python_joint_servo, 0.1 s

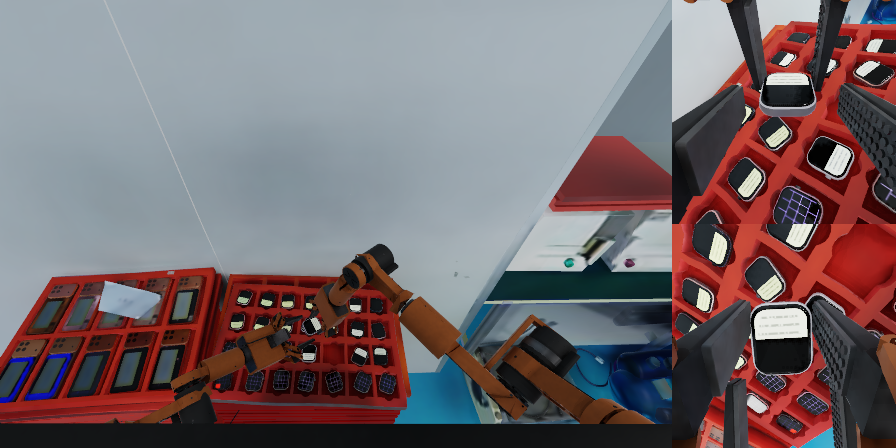R joints 140 -101 -135 -49 32 76 101, 467 53 103, 18 26 -95, -85 -45 -28, 40. L joints -82 -72 146 -100 17 27 -3, 440 85 118, 57 -59 -57, -81 -50 -30, 60. Torso joints 390. Base. Camera 55 1 926, 69 0 -72, 0 -100 0
right.servo_j([2.450, -1.769, -2.353, -0.855, 0.560, 1.328, 1.765])
right.gripper.move(0.040)
left.servo_j([-1.435, -1.261, 2.545, -1.741, 0.291, 0.479, -0.052])
left.gripper.move(0.060)
torso.move(0.390)
base.move(0.000, 0.000, 0.000)

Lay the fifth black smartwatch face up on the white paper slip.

right.gripper.move(0.029)
left.servo_j([-1.441, -1.266, 2.545, -1.732, 0.291, 0.476, -0.052])
left.gripper.move(0.061)
